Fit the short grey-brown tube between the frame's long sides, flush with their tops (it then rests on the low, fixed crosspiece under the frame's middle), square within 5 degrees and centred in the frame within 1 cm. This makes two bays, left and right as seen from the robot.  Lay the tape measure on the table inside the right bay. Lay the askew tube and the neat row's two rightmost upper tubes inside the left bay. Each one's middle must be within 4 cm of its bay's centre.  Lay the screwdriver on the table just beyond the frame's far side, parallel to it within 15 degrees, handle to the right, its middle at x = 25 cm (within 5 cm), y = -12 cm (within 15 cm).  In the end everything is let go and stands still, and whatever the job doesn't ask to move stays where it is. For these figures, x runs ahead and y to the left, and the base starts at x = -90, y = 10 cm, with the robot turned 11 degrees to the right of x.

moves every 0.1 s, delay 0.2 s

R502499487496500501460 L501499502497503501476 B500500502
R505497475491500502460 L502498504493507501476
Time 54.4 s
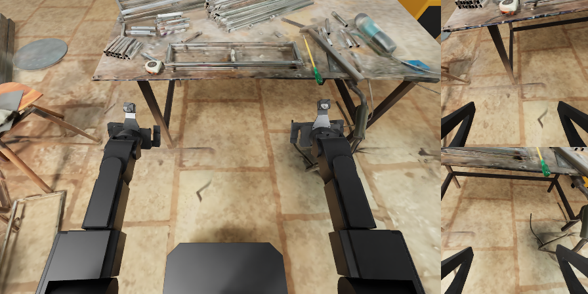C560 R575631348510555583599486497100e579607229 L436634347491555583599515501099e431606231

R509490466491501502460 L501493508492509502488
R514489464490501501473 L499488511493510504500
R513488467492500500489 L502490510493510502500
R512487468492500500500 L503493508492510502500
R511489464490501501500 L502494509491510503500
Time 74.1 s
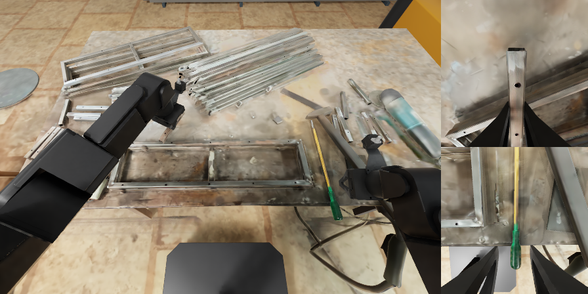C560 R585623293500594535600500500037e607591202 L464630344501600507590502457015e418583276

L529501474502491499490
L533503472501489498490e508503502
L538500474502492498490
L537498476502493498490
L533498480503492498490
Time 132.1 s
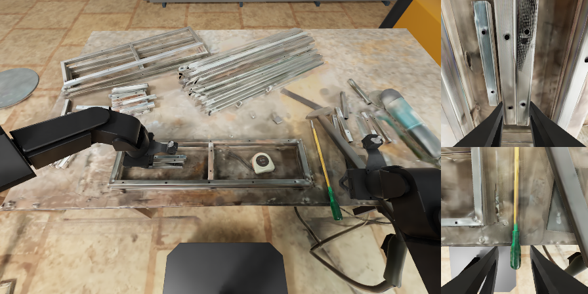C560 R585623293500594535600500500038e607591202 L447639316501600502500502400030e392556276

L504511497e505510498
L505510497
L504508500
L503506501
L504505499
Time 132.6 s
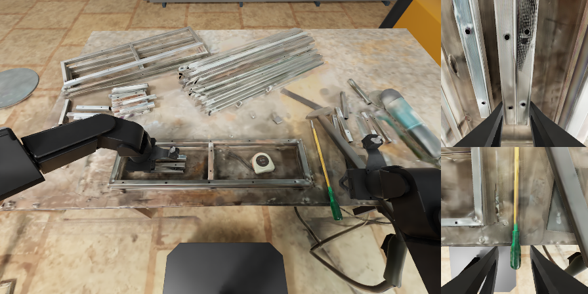C560 R585623293500594535600500500038e607591202 L447644315500600501500501400030e393559275

L504502499
L503502499
L503502499
L503502499
L503502498
L502502498
L501502498
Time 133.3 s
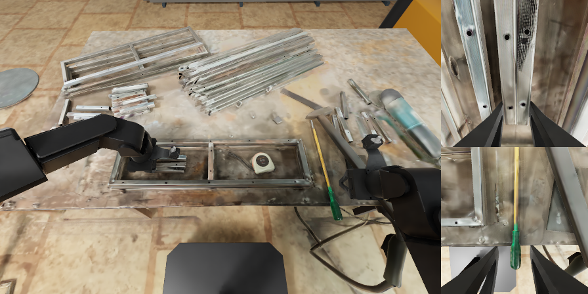C560 R585623293500594535600500500038e607591202 L447645316501600501500501400030e394560275

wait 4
R500513499499501500500 L500501499500501500514
R501526498499502500500 L500501499500501500511
R501539494498503500500 L500487499500500500510
R499546490496503501500e497500493 L500471501
R499539490496502501500e501499496 L502467504
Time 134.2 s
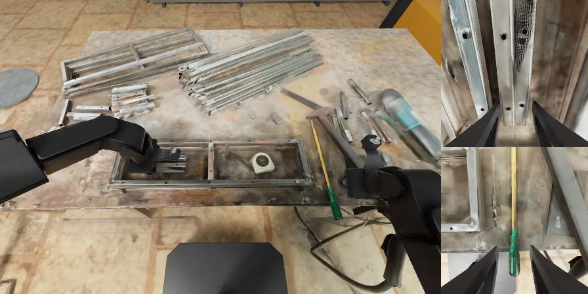C560 R586626295501593537600500498038e606592202 L447646315500600500500500400039e394560275

R500529492496500500500 L499461509503501496500
R502521494 L500458509503500493500
R500518495 L499459509503500494500
R499516495 L500465507503500491500
R499514495 L502470508503500489500
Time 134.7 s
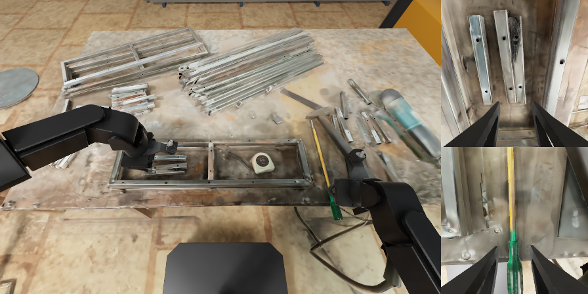C560 R586639294501593536600501496038e605592200 L449633313506600498500498400039e390555274

R499512495 L499474506502500490500
R498510495 L498477507503500492500
R497510495 L500479507502500493500
R496510495 L500481506502500494500
R497510495 L499483507503499495500
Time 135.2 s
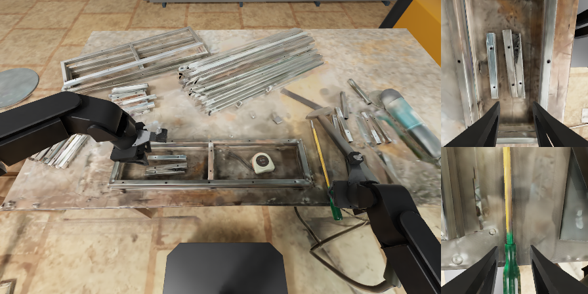C560 R586643294501594535600500496038e605592200 L450625314521598498499499400039e385551271

R497510496 L497483506502499495500
R497510496 L498483504502500495500
R497509496 L498484505502500495500
R498507497 L498487505502500497500
R498505497 L497490505
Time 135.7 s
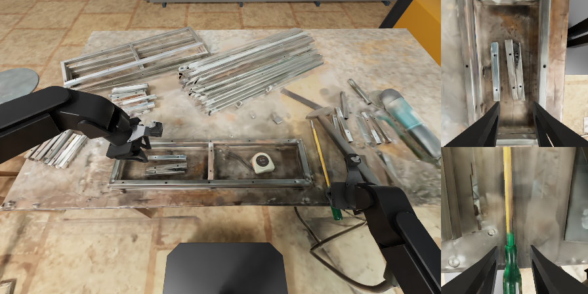C560 R586645293501594535600500496038e604592200 L451620315530595499499499400039e384549269

R498505497 L497491505
R498504497 L497491505
R497504497 L498491505
R498504497 L498491505
R499503498 L498492504
R500502498 L499495502
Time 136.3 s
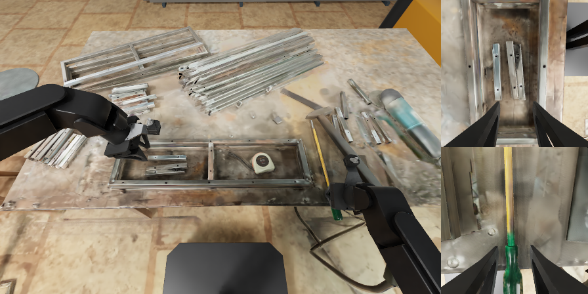C560 R586646293501594534600501496038e604593200 L451619315531595499499499400039e383548269

L500498500
hold
hold
hold
R500500500500500500462
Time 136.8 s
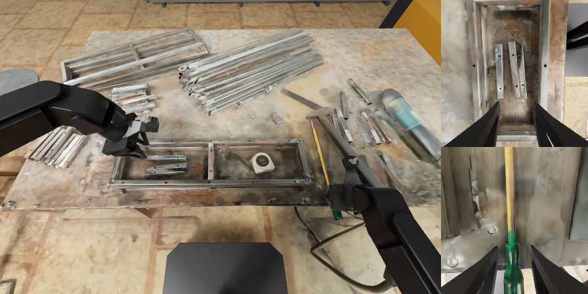C560 R586646292501594534600500496038e604593200 L450618316532595500499500400039e383547269

R500500500500500500462
R500500500500500500477
R500500500500500500483
R500500500500500500483
R500500500500500500483
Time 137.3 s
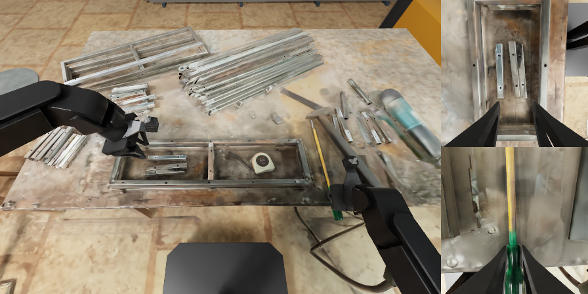C560 R586646292501594534600500496018e604592199 L450618316532595500499500400039e383547269

R500499487
R499498474499500500490
R499484469
R502467478
R497451499504497500490
R492445513506493499490
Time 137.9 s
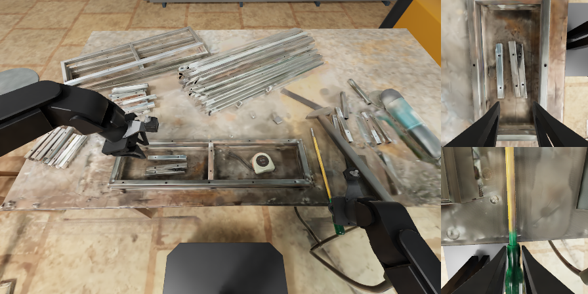C560 R584645282500596529600501496018e604590193 L450618316532595500499500400039e383547269

R482461525506487500490
R475477535506482501490
R482489527504487501490
R485495523502488500490e515498532
R480499523500484499490e517497539
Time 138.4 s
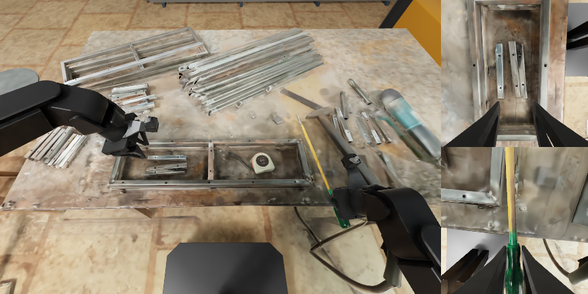C560 R576631287494594533599501514018e609588198 L450617316532595500499500400039e383547269

R486496523502487498490
R485494526502488500490
R479498524500484500490
R485497524502488500490
R487495526502489500490e509494536
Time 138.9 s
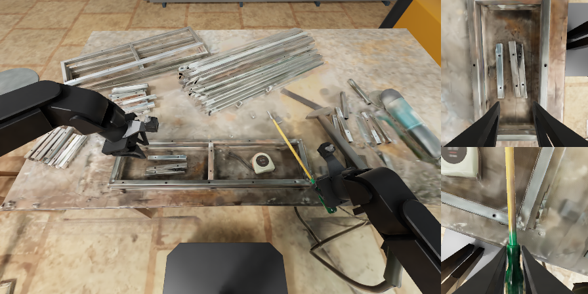C560 R566631295486595530593502538018e613589212 L450617316532595500499501400039e383547269

R482499524500484499490e509492543
R488497524502488498490
R488495527502490500490
R481499524500486500490
R484497527501488500490
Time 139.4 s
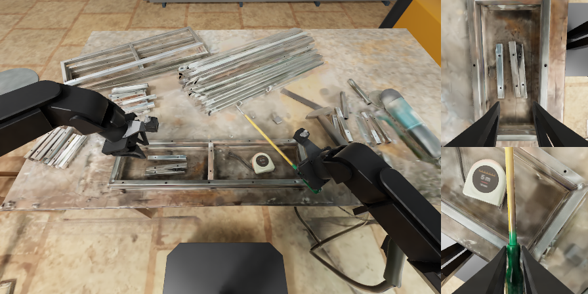C560 R557631305480594527581501558018e615588229 L450617316532595500500501400039e383547269

R482494531502488501490e499491542
R479498529500485500490e498489546
R485497528501488499490
R487496530501490500490
R479499527500486500490
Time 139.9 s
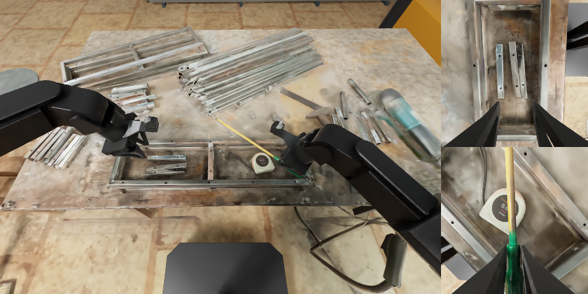C560 R547631315474594521564501577018e613586246 L450617316532595500499501400039e383547269

R480497528501488500490
R482494531501489501490e489486540
R481497530500486501490e487483543
R485497529501489499490
R482495530501489500490
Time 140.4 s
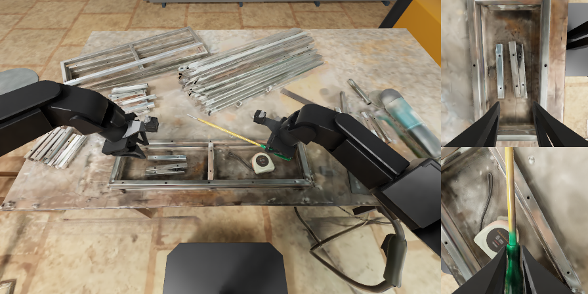C560 R537631325469594514543501590018e607582263 L450617316532595500499501400039e383547269

R479498528500486500490
R483496530500490500490
R483494532501489500490
R483498531501486499490
R485498529500490499490
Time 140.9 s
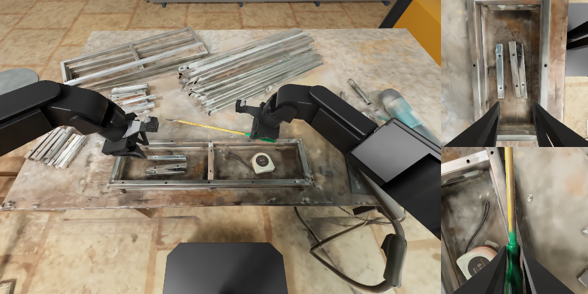C560 R527631337465594506520501598018e597576280 L450617316532595500499501400039e383547269

R485504527500493500490
R490515523500494499490
R492518520499496498490
R495507515
R501505510
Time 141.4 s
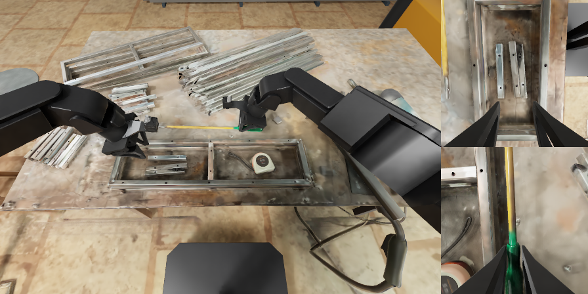C560 R518636346465594500501501600018e584569294 L450617316532595500499501400039e383547269

R503508507
R505510506
R499505505
R498502506
R499501507
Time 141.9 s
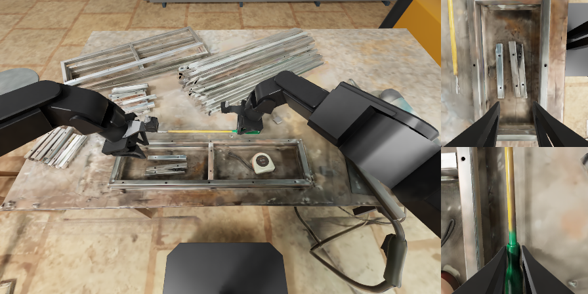C560 R518642348466594498500502600018e578567297 L450617316532595500499501400039e383547269

R501501507
R501501507
R500500508
R500498507
R501498505
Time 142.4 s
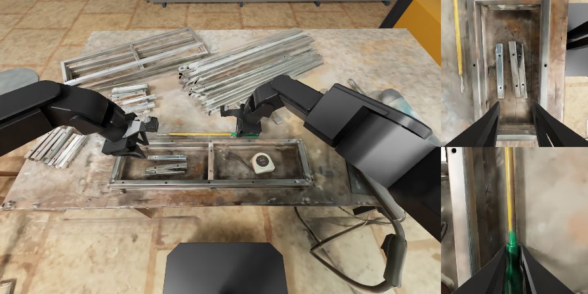C560 R518646347466594498500502600018e576567297 L450617316532595500499501400039e383547269

R501497504
R501497504
R501497504
R501497504
R501497504
R501497504
R501497503
R500497503
R499498502
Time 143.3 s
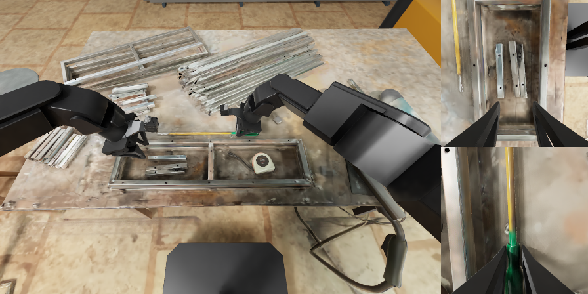C560 R518646349466594499500501600018e576566298 L450617316532595500499501400039e383547269

hold
hold
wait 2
R500501500500499501523
R500500499500499501523
R501501500500500499520
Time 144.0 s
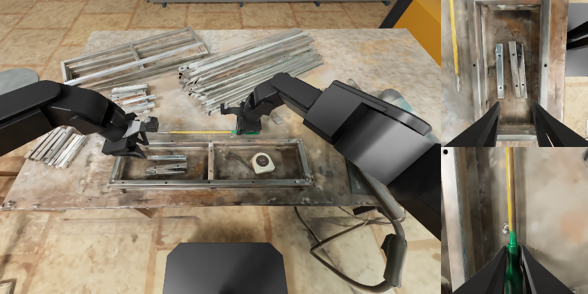C560 R518645349465594499500501600019e576566298 L450617316532595500499501400039e383547269

hold
R498501498
R499501498
R499501499
R499488499
R500475499
R497458502502499502500
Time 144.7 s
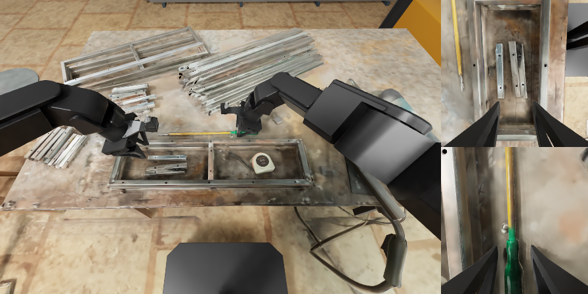C560 R518645349467594499500501600039e576565298 L450617316532595500499501400039e383547269

R502451503
R501455503502500502500
R498461502502499503500
R500478502
R502491503
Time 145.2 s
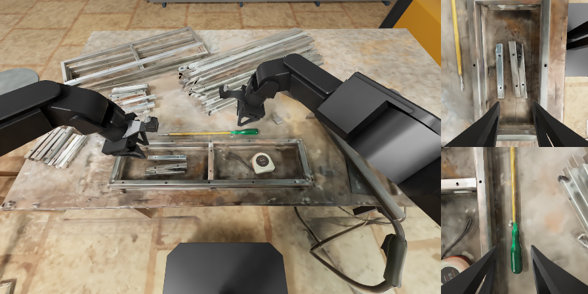C560 R517627349466594498500502600039e582565297 L450617316532595500499501400039e383547269

R504496503
R504497503
R504497503
R504497503
R503497503
R502498502
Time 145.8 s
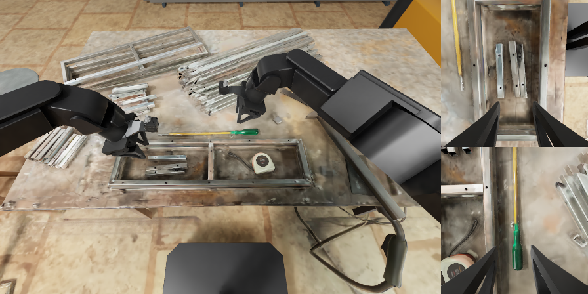C560 R517623349465594498499502600039e583565297 L450617316532595500499501400039e383547269

R501498501
hold
hold
hold
hold
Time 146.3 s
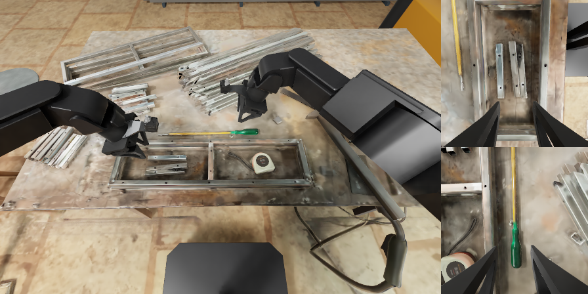C560 R517623349465594499499501600039e584565297 L450617316532595500499501400039e383547269

hold
hold
hold
hold
hold
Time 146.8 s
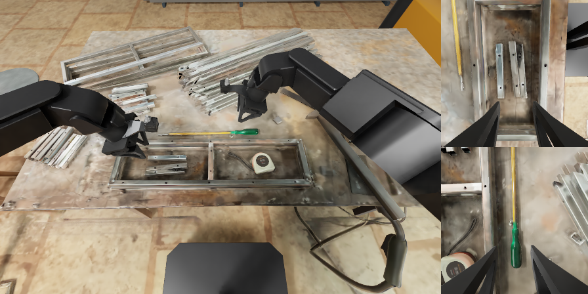C560 R517623349465594499499501600039e584565297 L450617316532595500499501400039e383547269

hold
hold
hold
hold
hold
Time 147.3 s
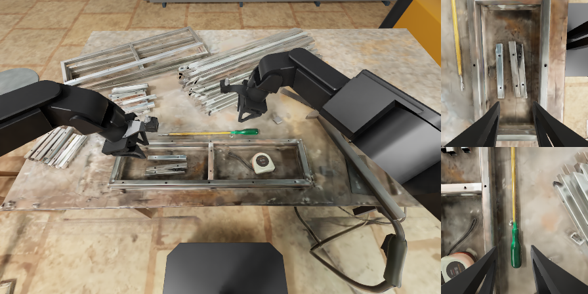C560 R517623349465594499499501600039e584565297 L450617316532595500499501400039e383547269

done
